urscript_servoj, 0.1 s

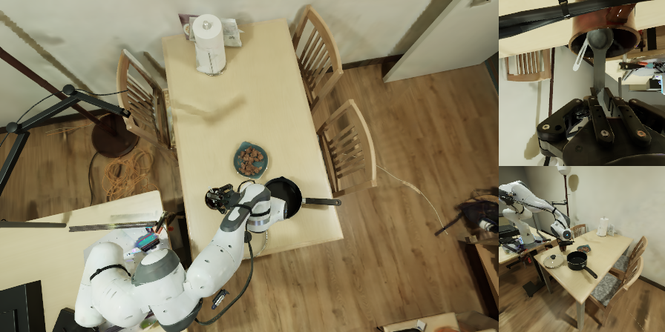R joints -23 44 35 -105 16 92 -144, 396 214 188, -78 44 -44, -48 -88 -2, 18. Camera 509 37 1368, 7 22 -97, 96 -27 1
servoj([-0.3972, 0.7757, 0.6181, -1.8254, 0.2842, 1.6016, -2.5049])
rq_move(203)

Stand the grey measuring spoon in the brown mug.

servoj([-0.3603, 0.8221, 0.5892, -1.8028, 0.2325, 1.6398, -2.5025])
rq_move(254)
